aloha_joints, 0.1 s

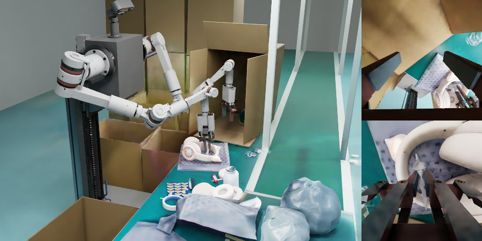R joints 156 -115 -145 -46 38 100 138, 433 132 58, 8 2 -100, -98 -18 -8, 13. L joints -116 -101 90 -110 14 135 -37, 467 408 137, 0 0 -100, 68 -74 0, 78. Camera 951 -1675 901, -32 88 -34, 94 35 0
[-2.018, -1.763, 1.568, -1.918, 0.246, 2.358, -0.643, 1.00, 2.717, -2.015, -2.532, -0.811, 0.664, 1.743, 2.404, 0.16]

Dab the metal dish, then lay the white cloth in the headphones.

[-2.018, -1.763, 1.568, -1.918, 0.246, 2.358, -0.643, 1.00, 2.717, -2.015, -2.532, -0.811, 0.664, 1.743, 2.404, 0.12]
